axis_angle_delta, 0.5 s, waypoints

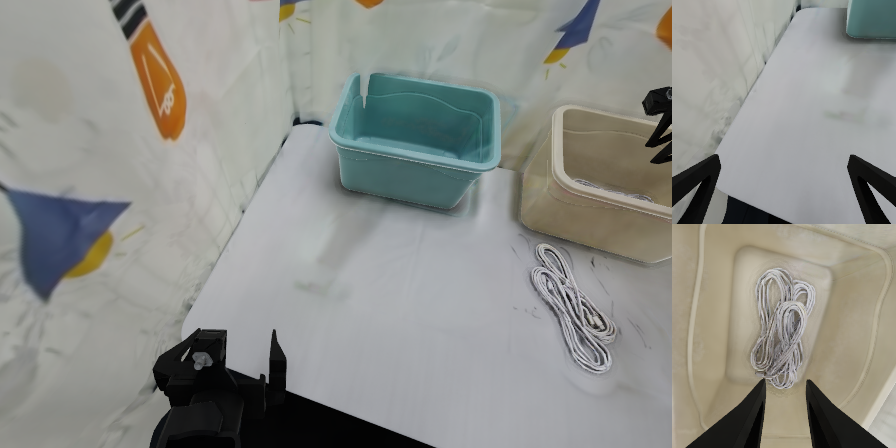R 566 -506 195, 13 4 -99, 98 -15 13, 30. L 289 162 120, 85 7 -53, 1 -99 -12, 99. Base. Camera 218 24 557, 50 0 -86, 0 -100 0

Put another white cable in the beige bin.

right position: -6.9 4.1 1.7; rotation: -0.13 0.03 0.99 33.3; gripper: 3.2
left position: 0.0 0.0 0.0; rotation: -0.55 -0.77 0.32 0.1
base: 0.0 0.0 0.0
